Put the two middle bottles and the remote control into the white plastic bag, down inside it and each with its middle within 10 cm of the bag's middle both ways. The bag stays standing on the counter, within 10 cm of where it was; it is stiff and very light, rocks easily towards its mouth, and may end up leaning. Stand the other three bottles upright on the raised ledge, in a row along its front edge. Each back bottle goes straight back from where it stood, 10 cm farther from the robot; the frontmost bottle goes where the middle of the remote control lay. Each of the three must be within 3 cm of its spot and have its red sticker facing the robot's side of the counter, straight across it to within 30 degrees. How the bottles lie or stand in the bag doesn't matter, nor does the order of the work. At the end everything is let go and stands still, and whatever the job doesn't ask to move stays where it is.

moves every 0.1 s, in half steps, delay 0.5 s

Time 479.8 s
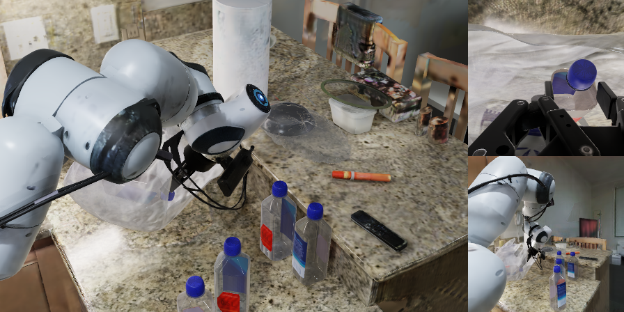C534 R457708524444578526458500409051e446598415

hold
R516476497497504497500
R533456495496510495500
R560420488493518488500
R581390481489524485500
R593372469484522478500
R596364460480518474500
R594374445476508464500
R589384439471502458500
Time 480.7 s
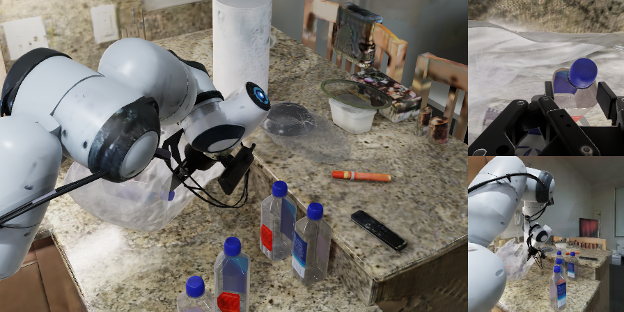C534 R459706525445579527457501410051e444596414

R577408426470496454510
R567426418469494452510
R552450407472492453508
R543466395472492453500
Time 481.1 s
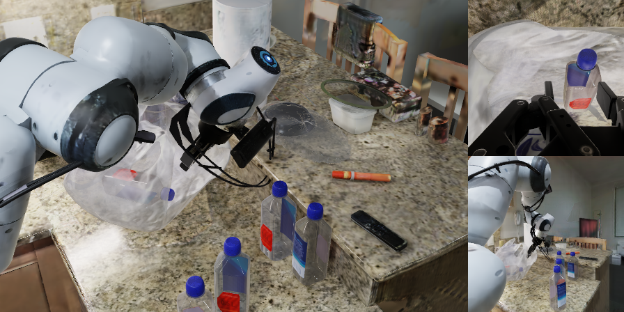C534 R472689523457586529449504414051e438590409

R530484405476496463500
R520494398478498464500
R516502393480498463500
R517506395482498462500
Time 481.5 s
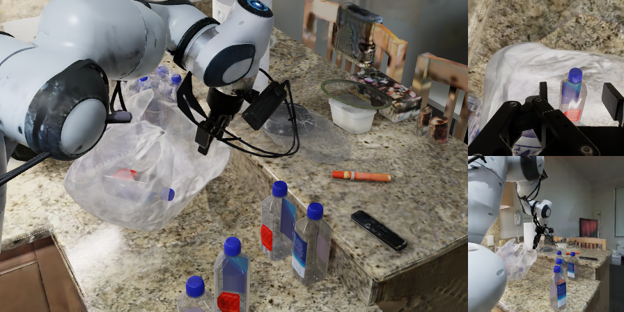C534 R483674514477595520453507412061e431584405

R514506390481498460500
R513504386483496459500
R511502391484496461500
R511500387483496459500
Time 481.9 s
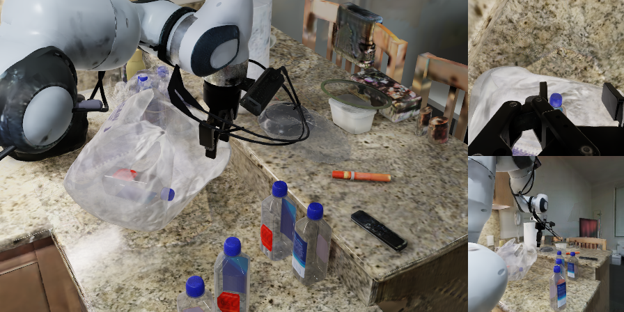C534 R487670503494599510459506409061e423580400

R512500384483496459500
R513500391486498461500
R512500389485496459500
R514498388487496458500
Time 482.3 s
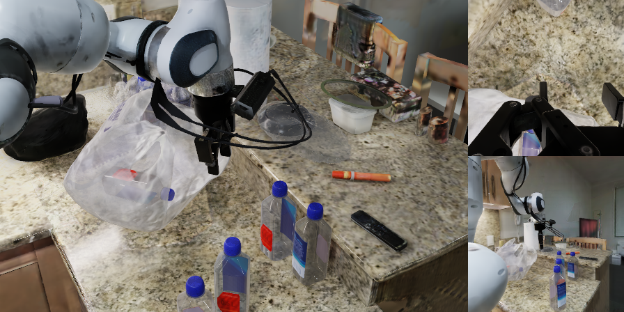C534 R488672490510600502464505407061e413576394

R513498392487496460500
R514496394487496460500
R515494401488496462500
R514492409490498465500
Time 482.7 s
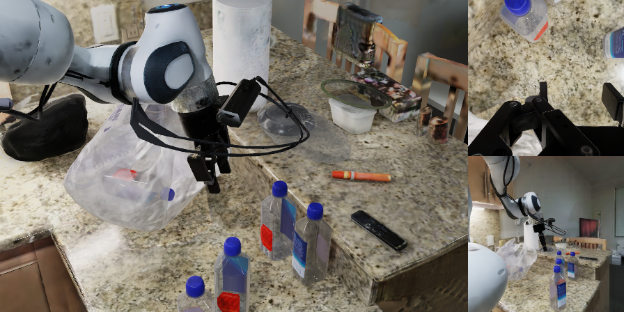C534 R489672476526596496470504405061e403574388

R513492423491498469500
R512490445494500474500
R512490456495500478500
R513490464496500480500
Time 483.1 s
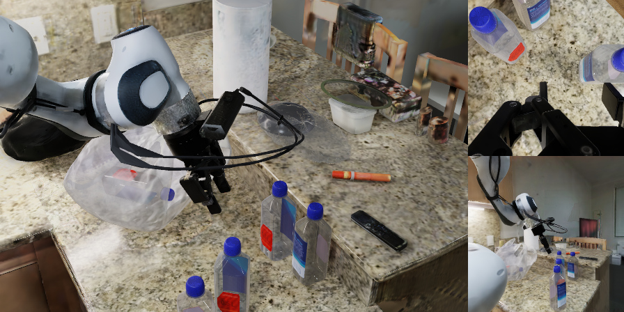C534 R490674462542590491475502403061e392574381

R515490468497502482500
R515492470497502482500
R514492472497502482500
R515490474497502484500
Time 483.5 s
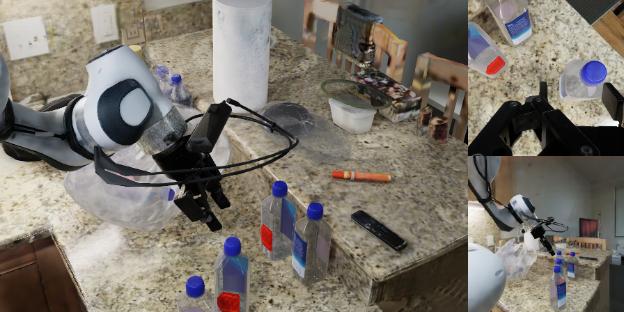C534 R490674452552585489478500402061e383575377

R516490476497502484500
R515490479498502486500
R515490485499502487500
R514490492500502489500
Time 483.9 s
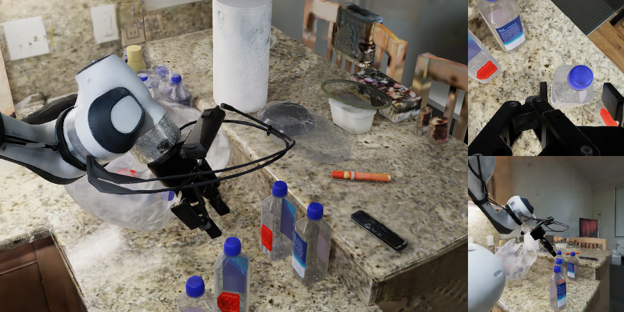C534 R490674448556582488479499402061e379576375

R514488496500502489500
R514490498500502489500
R514490498501504491500
R512492497500504494500
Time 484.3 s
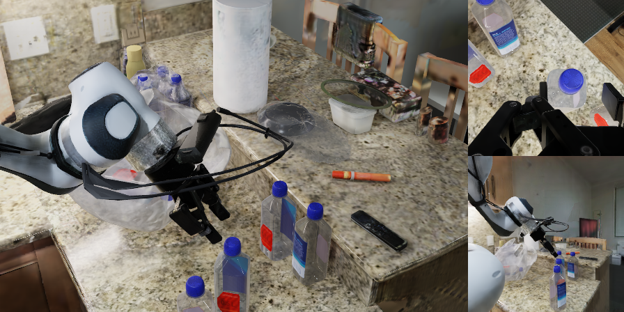C534 R490674445559580487480499402061e377577374

R508496499
R504496500
R503496503
R502496504
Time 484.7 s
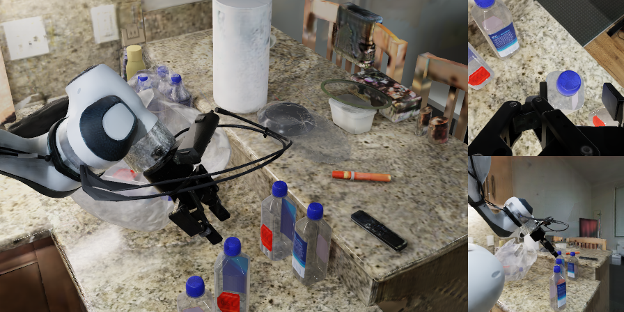C534 R490674444561578487480499402061e376577374

R502498504
R502498504
hold
hold
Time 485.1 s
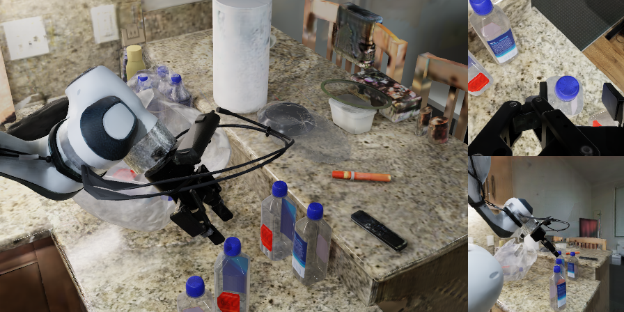C534 R491673444562577486479499402061e375577375

hold
hold
hold
R506512498
R510522498
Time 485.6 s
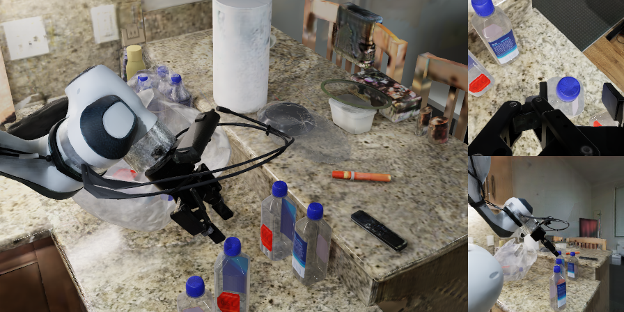C534 R492673444563577486479500402061e375577375

R516532497
R517540499
R516540502
R514538503
R509528505
R509524505
R507522506
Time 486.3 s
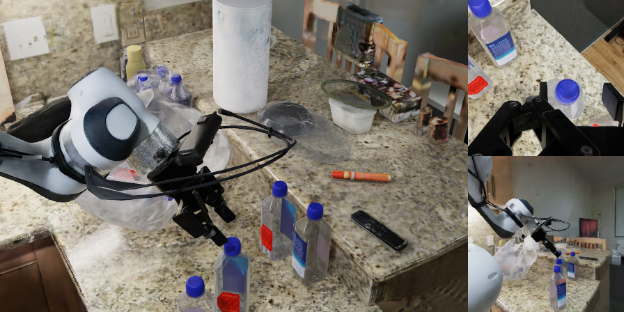C534 R493674443563576485478499402061e377577376

R509522505
R510524504
R509520505
R506516504503498501460
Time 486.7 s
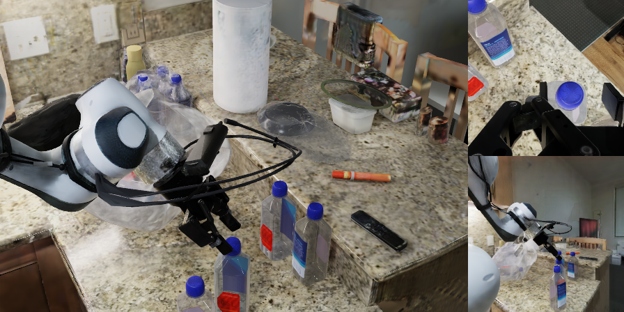C534 R495679443563576485478498402061e380576379

R502510506503498501460
R502506506503498501460
R500506506503500501460
R500506506503500501463
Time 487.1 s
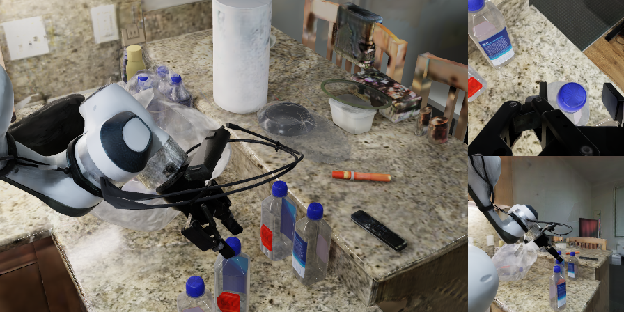C534 R496681443563576485478498402061e382575380

R500506504503500501470
R500506504503500501470
R499506503502500499470
R499506503
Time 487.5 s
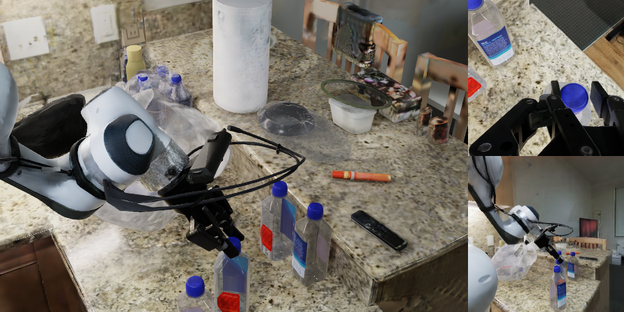C534 R496682443563577485478498402034e383575381

R498506501
R498504501
R498504501
R498504501
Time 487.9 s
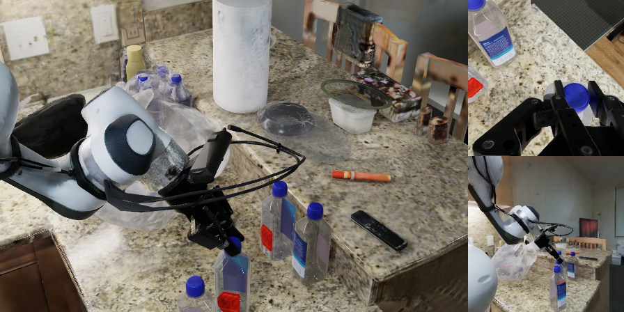C534 R497682443563577486479499402031e383575381

R498504501
R498504501
R498504501
R498504501
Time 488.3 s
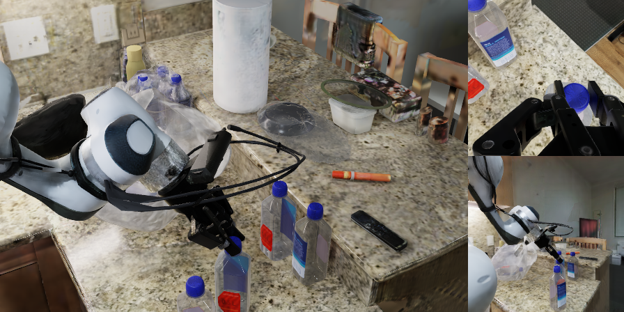C534 R497682443563576486479500402031e383575381

R498504501
R498504501
R498504501
R498482510504502509490
R496462521507506517490
R496428543513512531490
R496396558514514539490
R495384576516516548490
R491390586517514551490
R487414594517512551490
R487436599515512552490
R488458585512506545490
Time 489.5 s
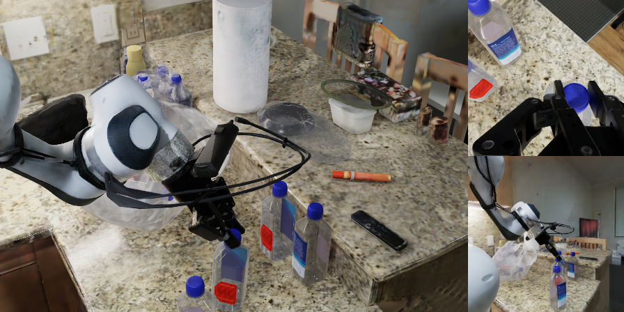C534 R497678447557581487473504404031e385575380

R488472590512506543490
R486478595513506542490
R481478590513504540490
R480484597514504539490
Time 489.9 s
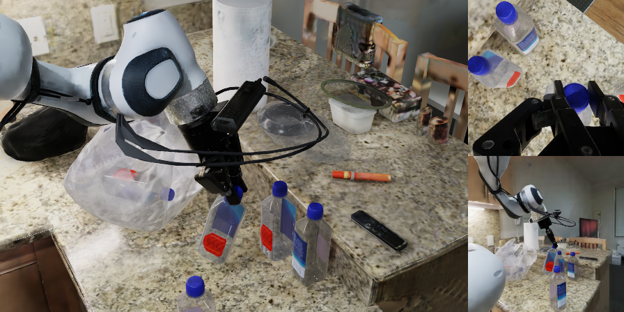C534 R497663458538592492461508408031e391574380

R478490603514504538490
R476494608516506539490
R476490582511504530490
R477494584511504530490
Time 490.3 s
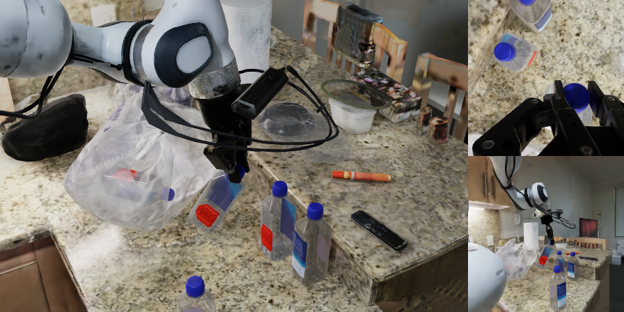C534 R498661470521598496453506412031e403574386

R474494583510504528490
R471494586512504530490
R471492581512502528490
R472486564509500520490
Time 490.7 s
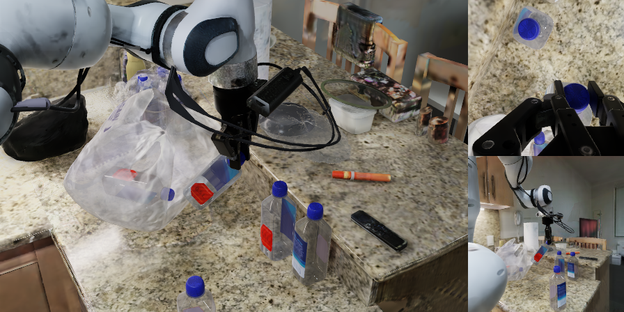C534 R498663482506600503448505415031e415576393

R471482555508498518490
R468478548507496517490
R465474545507496517490
R465472541506496515490
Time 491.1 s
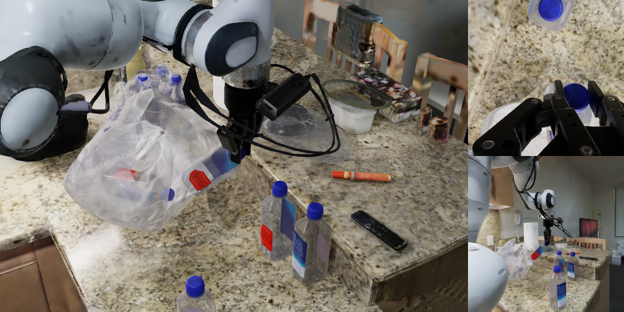C534 R498667493495600507443503418031e423579398

R466472538505496513490
R467472535505496513490
R466472534505494513490
R466472532505494513490
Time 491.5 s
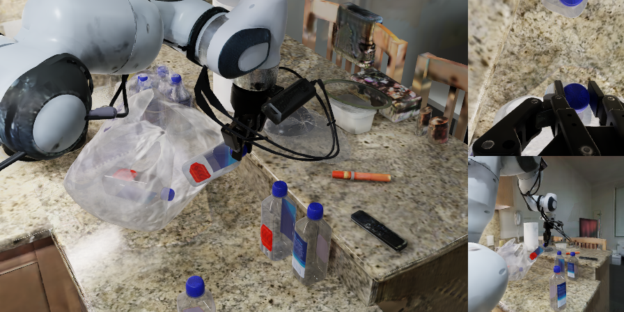C534 R499669499489599511440502420031e429582402

R466470527505494511490
R464468524504494509490
R465466519503492507490
R463464515503492507490
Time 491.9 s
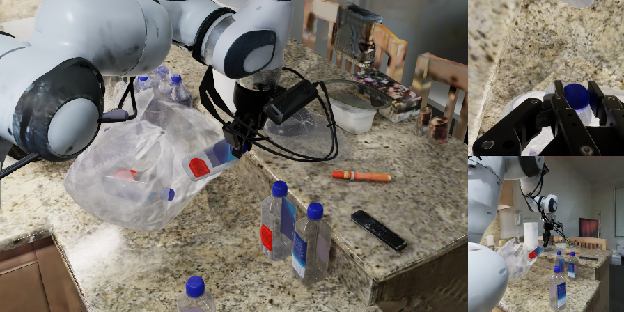C534 R499671503486598513438501421031e432584404

R464464513503492507490
R463464511503492507490
R463466511503492507490
R469470509502492506490
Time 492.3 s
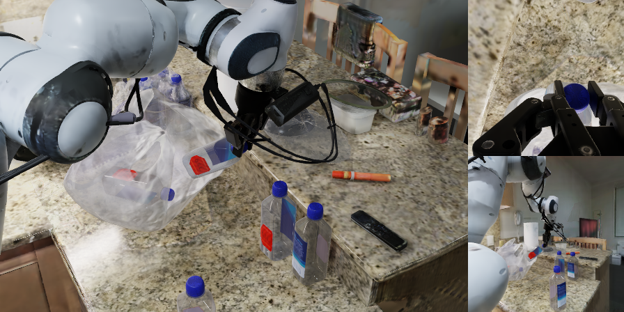C534 R499671505484598514438501422031e434585405

R479478502501492502490
R490486496500494500490
R499494492
R502498490
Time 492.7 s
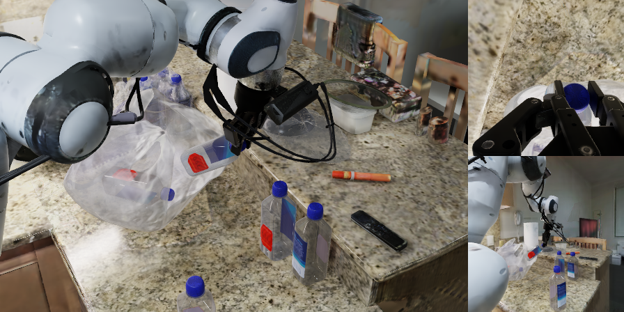C534 R498670506482597514438500422031e434586406

R503502492
R500504496
R497504497
R496504500
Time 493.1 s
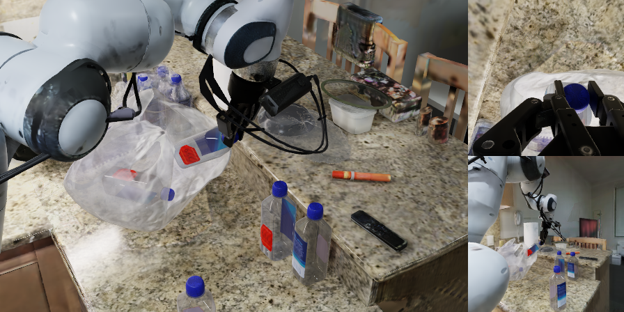C534 R494667508480597514440499420031e433585406

R497504499
hold
hold
hold
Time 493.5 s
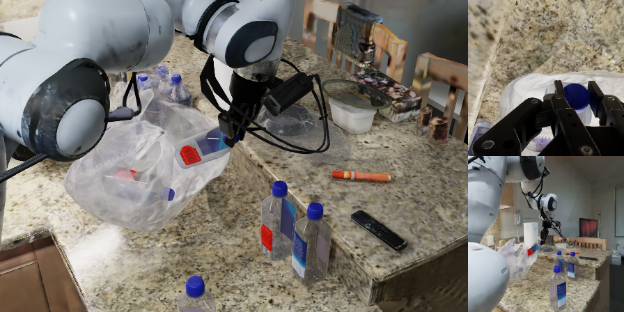C534 R495667507480597514441499420031e433585406

hold
hold
hold
hold
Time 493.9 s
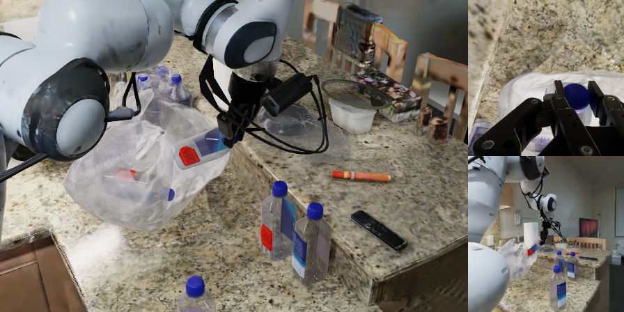C534 R495667507480597514441499419031e433585406

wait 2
R486516513505504502490
R470532521508506508490
R450550532511510511490
R438560539512512512490
R433562541512512512490
R431562542511512515490
R431560542511514515490
R435558542511514515490
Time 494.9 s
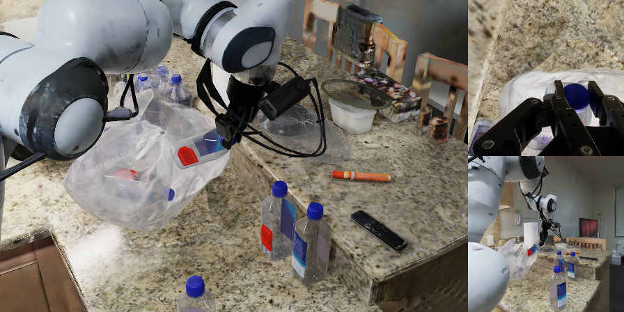C534 R493669508479596516439500421031e432585406

R438562543513514514490
R438566548513514516490
R449558543513512514490
R450562545513510514490
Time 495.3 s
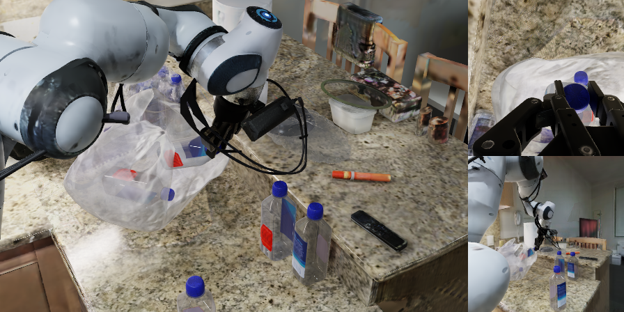C534 R484679514473593524436501424031e431585406

R454560545514508513490
R461550542514506512490
R465548541514504512490
R470540537511502511490
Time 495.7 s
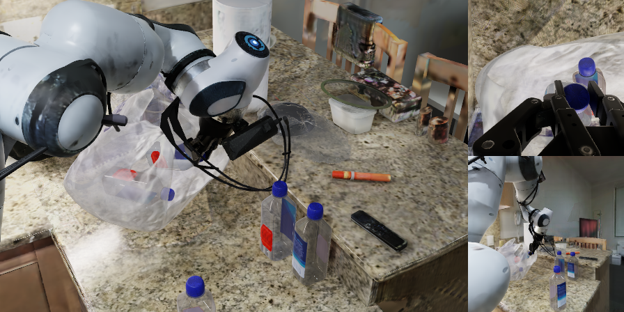C534 R475687519469590532430501429031e431585407

R473536535511502511490
R477530533510500509490
R484522529509500507490
R486518528509498505490
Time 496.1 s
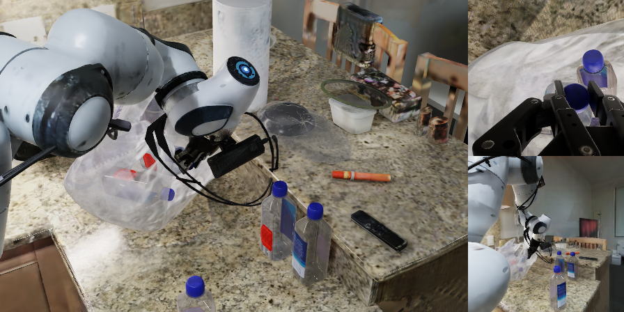C534 R468696523466586538426500433031e432587409

R487516525509498505490
R485514526509498505490
R485516526507498506490
R485516526507498506490
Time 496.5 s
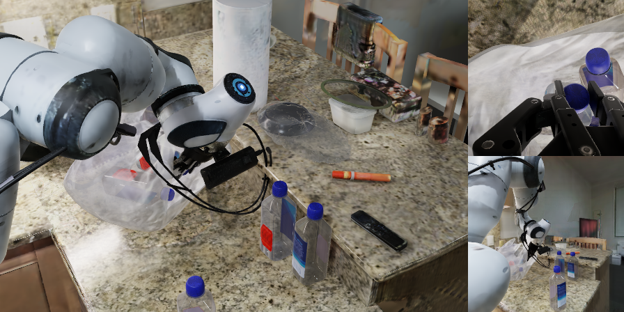C534 R465701526464583542424500435031e434588411

R489514524507498506490
R491510521507498506520
R493506520506498504520
R494502518506496504520
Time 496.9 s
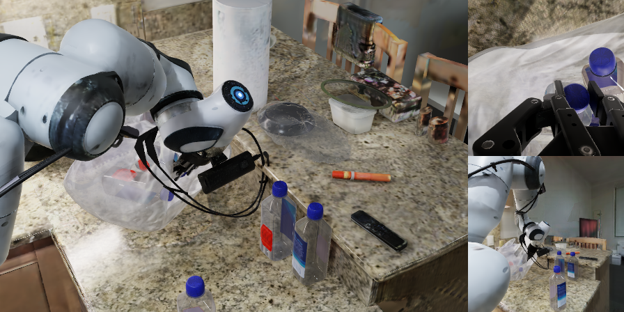C534 R464703528463582545423500436031e435589412

R494500518505496502512
R494500518505496502500
R498502516
R499502513
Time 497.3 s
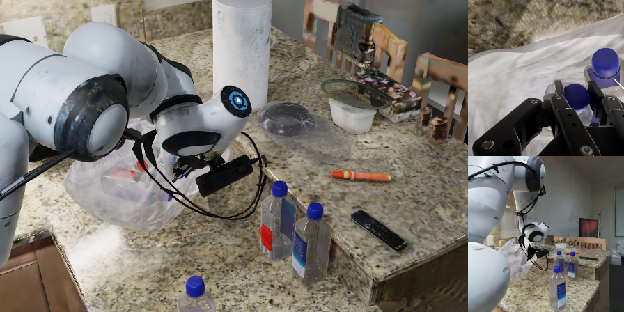C534 R462705529462581546423500437034e436590412

R503500512
R503500507
R502498506
hold
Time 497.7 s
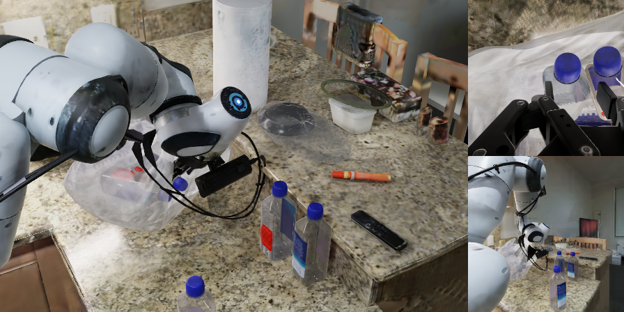C534 R462705529462580546423500436051e436590412

hold
hold
hold
hold
